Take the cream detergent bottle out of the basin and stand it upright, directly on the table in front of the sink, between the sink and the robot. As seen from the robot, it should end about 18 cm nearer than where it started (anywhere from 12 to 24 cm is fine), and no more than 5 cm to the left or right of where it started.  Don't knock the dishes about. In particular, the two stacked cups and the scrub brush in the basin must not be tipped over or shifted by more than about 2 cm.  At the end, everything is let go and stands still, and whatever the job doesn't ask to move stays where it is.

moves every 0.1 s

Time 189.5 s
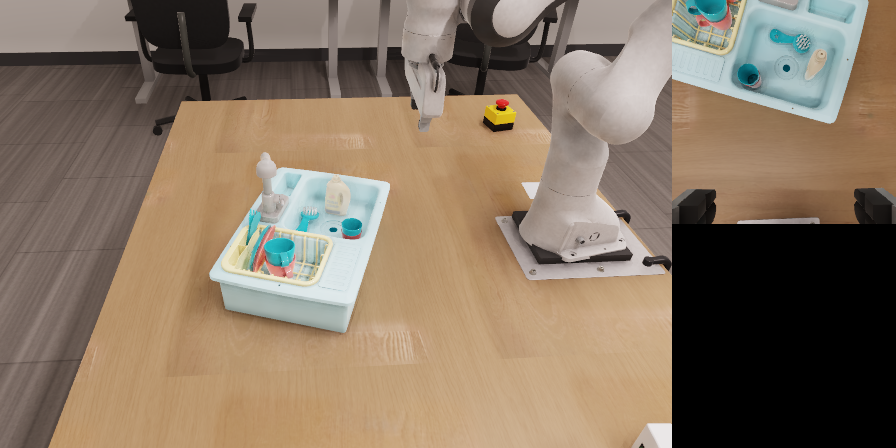C537 R543610475499600500497500600079e658524481

R484512506499505497467
R469523512499510494467
R449538520498516491483
R434551525498520487505
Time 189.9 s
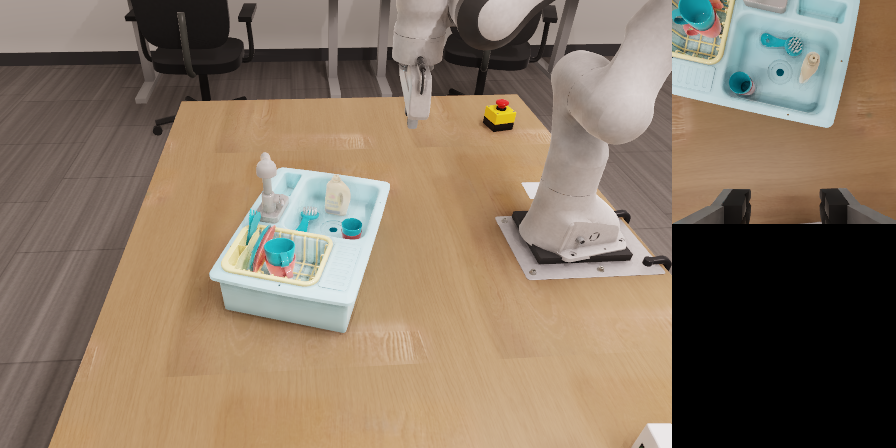C537 R537613477501600499505501600043e649522480

R426562527497522484506
R422568527496522483500
R425572524496522484500
R430572522496522485500
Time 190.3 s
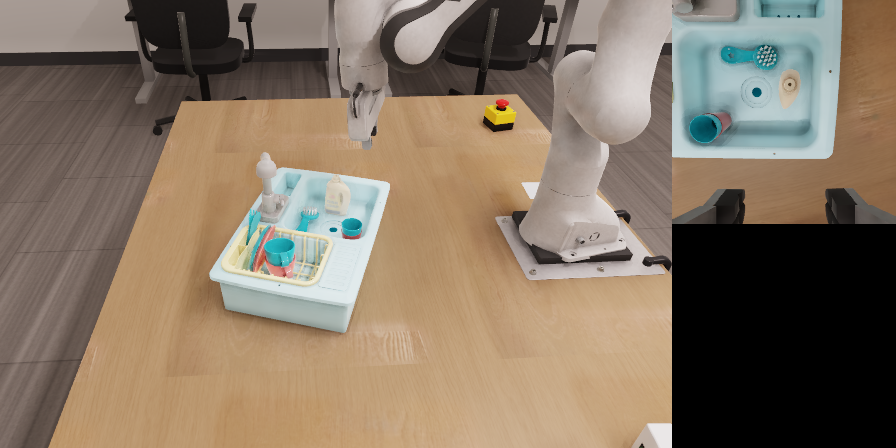C537 R519630485514599495526501597046e616518480

R443565517497519487500
R454557513497517489500
R469538508498512493500
R481521504498507496500
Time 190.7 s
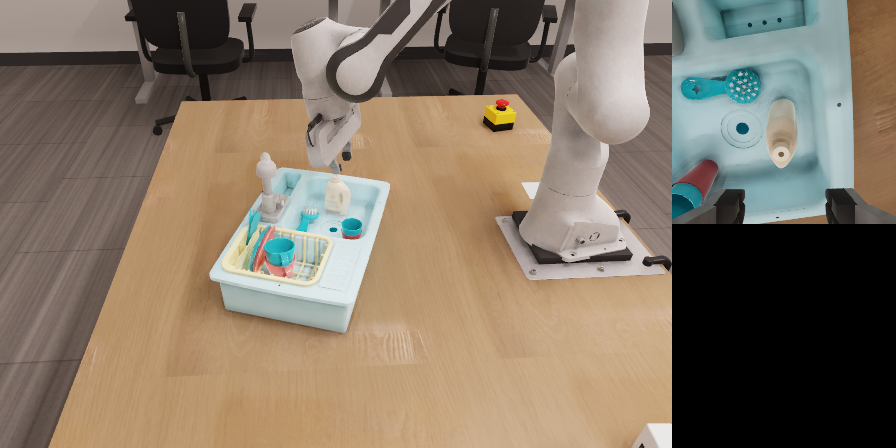C537 R507645489523597491539499592046e592525482

R490508501499504498500
R496501500499503499500
R498499499499503499500
R500500499498503499500
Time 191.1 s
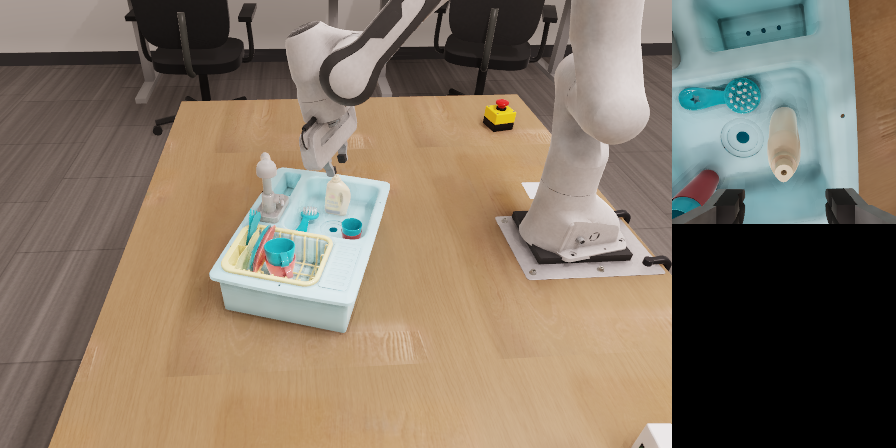C537 R505646489523597490541499591046e589526482

hold
hold
hold
hold
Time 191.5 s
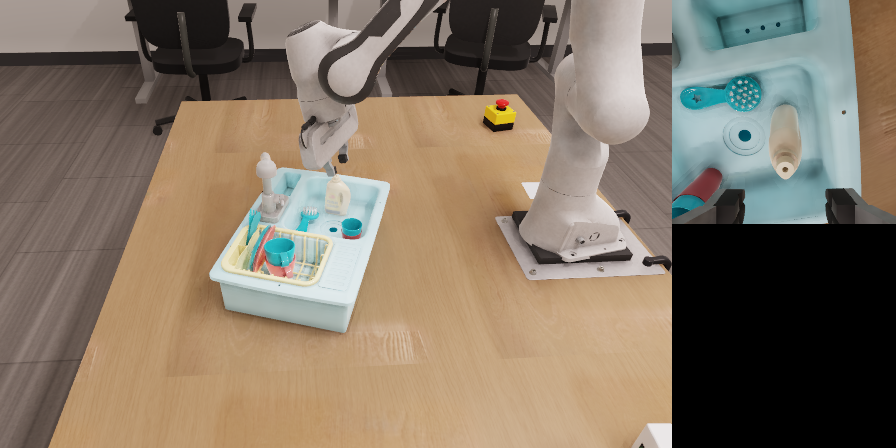C537 R505646489523597489542500591046e589526482

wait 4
R498512500
R498523500500498500500
R497532500
R496537501500497501500
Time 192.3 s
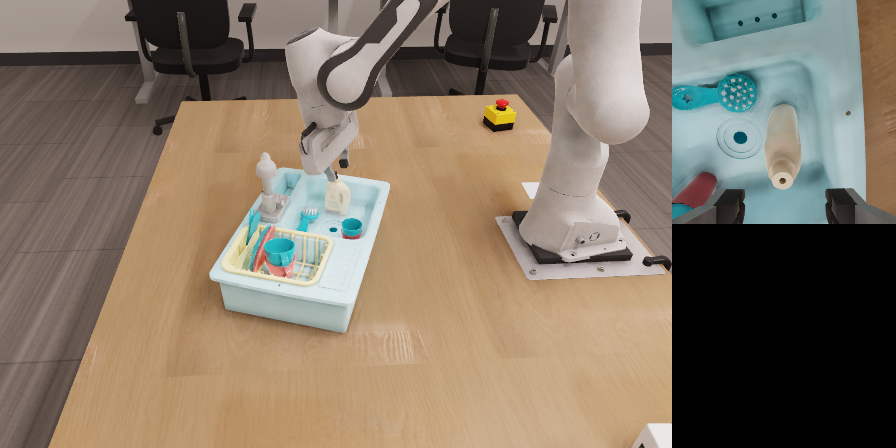C537 R506651489525596489543500590046e586527482

R496535500500497502500
R495530499500497502500
R495522499500497502500
R495516498500497502500
